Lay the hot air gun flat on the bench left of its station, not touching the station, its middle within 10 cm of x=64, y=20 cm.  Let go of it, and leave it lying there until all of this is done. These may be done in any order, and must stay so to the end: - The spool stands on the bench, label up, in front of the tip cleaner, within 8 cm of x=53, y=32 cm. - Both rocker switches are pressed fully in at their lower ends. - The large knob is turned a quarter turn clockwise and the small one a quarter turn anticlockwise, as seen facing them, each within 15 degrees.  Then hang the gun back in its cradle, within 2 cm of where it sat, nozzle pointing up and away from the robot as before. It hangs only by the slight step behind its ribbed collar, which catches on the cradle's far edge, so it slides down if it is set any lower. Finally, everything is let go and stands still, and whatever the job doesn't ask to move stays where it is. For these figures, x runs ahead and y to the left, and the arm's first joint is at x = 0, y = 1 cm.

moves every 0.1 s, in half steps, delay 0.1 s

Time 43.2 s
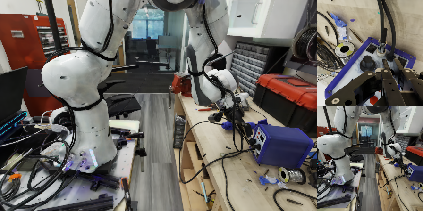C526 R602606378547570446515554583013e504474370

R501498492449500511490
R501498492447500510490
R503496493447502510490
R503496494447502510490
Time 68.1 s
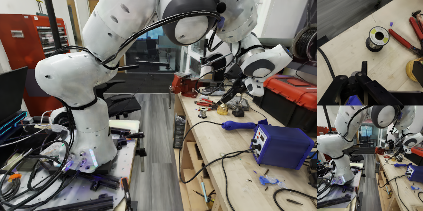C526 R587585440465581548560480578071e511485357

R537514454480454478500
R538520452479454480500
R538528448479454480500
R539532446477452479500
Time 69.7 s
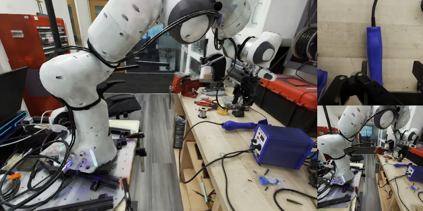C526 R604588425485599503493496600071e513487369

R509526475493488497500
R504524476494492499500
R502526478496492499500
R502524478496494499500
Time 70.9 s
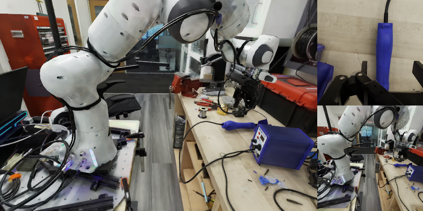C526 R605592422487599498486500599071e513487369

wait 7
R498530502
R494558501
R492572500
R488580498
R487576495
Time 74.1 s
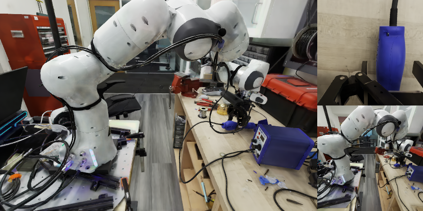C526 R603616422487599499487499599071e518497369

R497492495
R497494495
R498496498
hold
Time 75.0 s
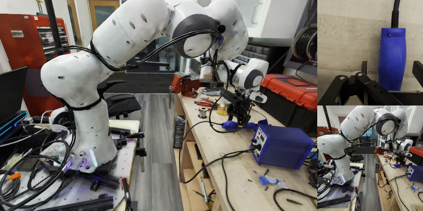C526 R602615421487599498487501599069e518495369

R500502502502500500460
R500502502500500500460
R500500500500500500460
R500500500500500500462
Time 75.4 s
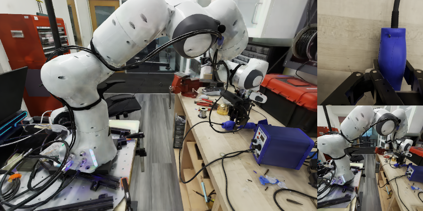C526 R602615422488599498487500599039e518495369

R500500500500500500462
R500500500500500500462
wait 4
R502462498500506490490
R502422498498512477490
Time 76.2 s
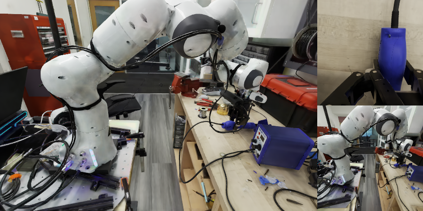C526 R602615422488599498487500599039e517494369

R505400485496520465490
R500386469494524458490
R496392457492526456490
R492408446490528453490
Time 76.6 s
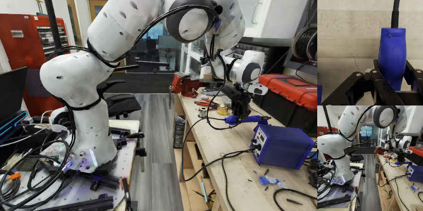C526 R606605421504600499497501600039e512485368

R493420438491528451490
R494426436491528451490
R491436427492526458490
R489444427493520464490
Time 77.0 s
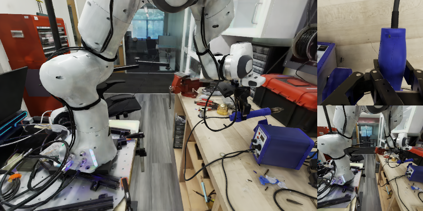C526 R607596414524597495510503599039e503473368

R490450433495516471490
R490462443495510481490
R492472456498506489490
R494478466497502493490
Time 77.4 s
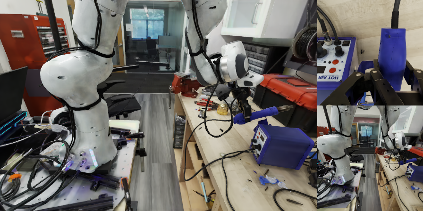C526 R605591402538592490521503598039e495466368

R499482475497500493490
R502482480497498495490
R503482482
R505482483
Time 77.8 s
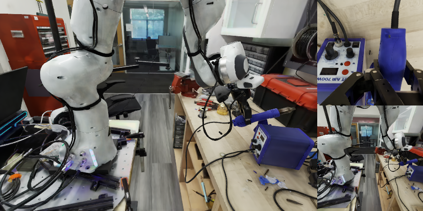C526 R603592398538592489522503598039e494465368

R507482483
R507482483499496496490
R508480487497496495490
R509480494497496495490
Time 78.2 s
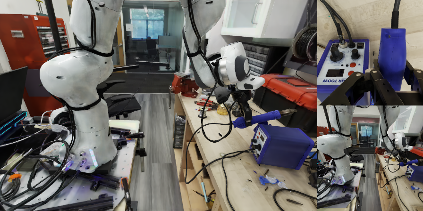C526 R602592395538592489523502597039e493464367

R511480498497496495490
R512478500497496495490
R512478500497496495490
R512480500497496495490
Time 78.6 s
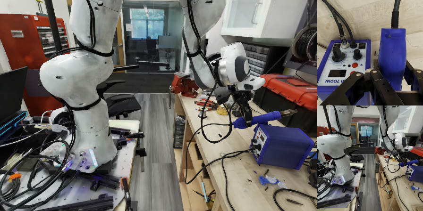C526 R602592394538592489523502597039e493464367

R510482500497496495490
R508488501
R506494501
R504498501
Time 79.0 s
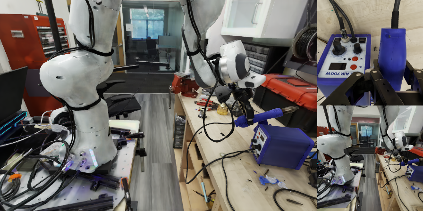C526 R603589394540591488521503598039e492463367

hold
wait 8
R504520503
R506538503501500496490
R506538503
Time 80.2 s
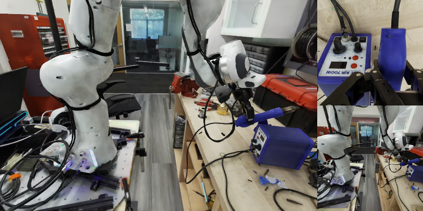C526 R603589394541591488521504598039e492463367

R505546505
R507546505
R511536506
R511534506
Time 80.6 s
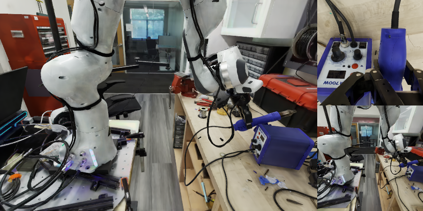C526 R603595394542590488520504598039e494465368

R511532506
R511530506
R511524506
R511524506
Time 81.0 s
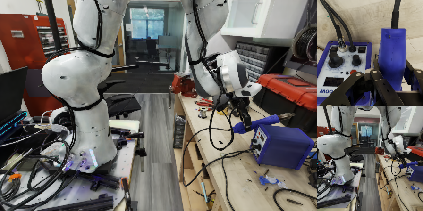C526 R603598394542590488520504598039e497467368

R509524506
R509528504
R507528503
R507522503
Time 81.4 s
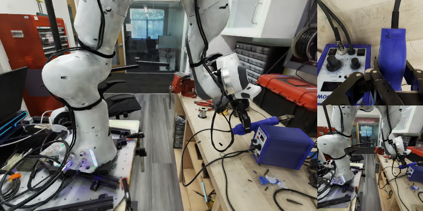C526 R603601394542590488520504598039e498468368

R507516503
R509512504
R509510504
R507510503
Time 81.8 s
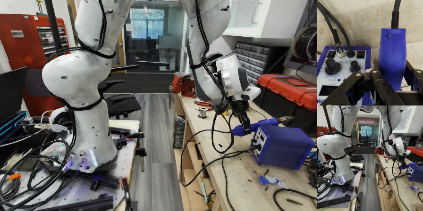C526 R603602394542590488520503598039e499469368

R507508503
R506506503
R504504503
hold
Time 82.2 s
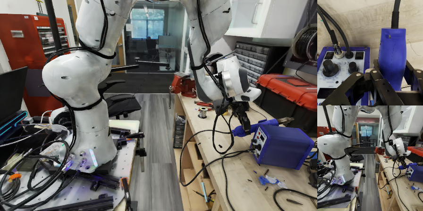C526 R604603394542590488521503598039e500470368

hold
hold
hold
R500498500498500498517
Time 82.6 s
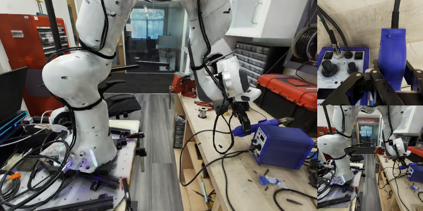C526 R604603395542590489521502598039e500470368

R500498500498500498517
R500498500498500500517
R496500499500500500510
R492504499
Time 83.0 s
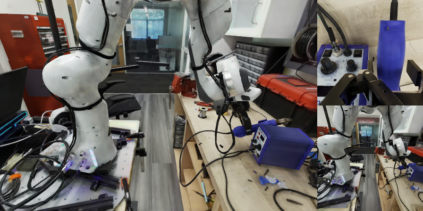C526 R605602395543589488521503598056e500470368

R490504498
R490504498
R492504499
R492504499
R492504499
R494502499
R485480503
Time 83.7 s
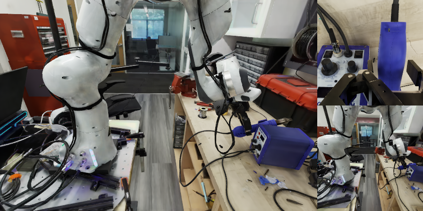C526 R605603395543589488521503598056e500470369

R478456506
R462420509
R447390512
R431362511
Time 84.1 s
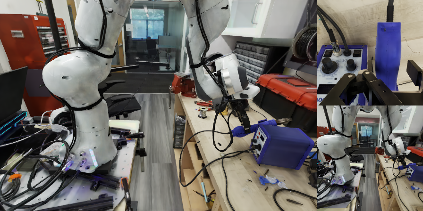C526 R603599396544589489522501598056e497467369

R418350505495498503500
R428388493491498504500
R442430483489498504500
R459470480489500506500
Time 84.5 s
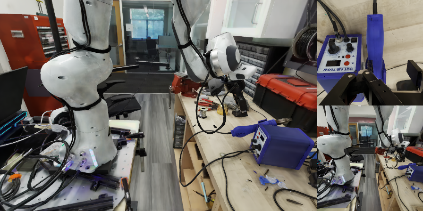C526 R598582400545589492522498598056e484458370

R473494481493500507500
R483500485495498507500
R488498486495498507500
R492494490495498505500
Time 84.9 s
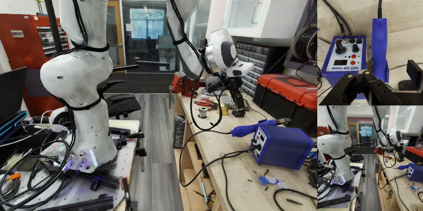C526 R593579399544589490522501598056e479456370

R495492495
R496492499
R498494500
hold
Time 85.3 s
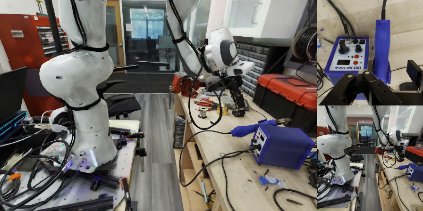C526 R593578398542590488521503598056e478455370

hold
hold
hold
hold
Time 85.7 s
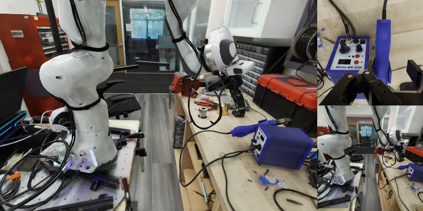C526 R592578398542590488521503598056e478455370

hold
hold
hold
hold
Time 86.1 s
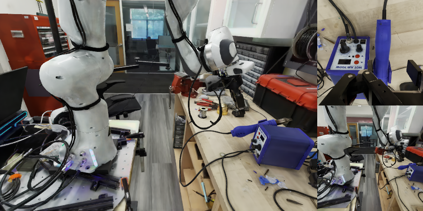C526 R592578398542590488521503598056e478455370

hold
hold
hold
hold
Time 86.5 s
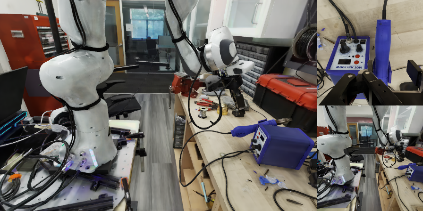C526 R592578398542590488521503598056e478455370

hold
hold
hold
hold
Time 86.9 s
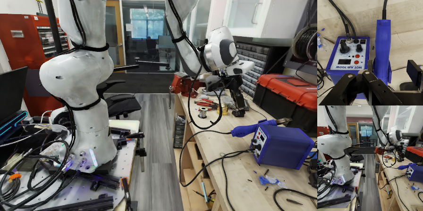C526 R592578398542590488521503598056e478455370

done
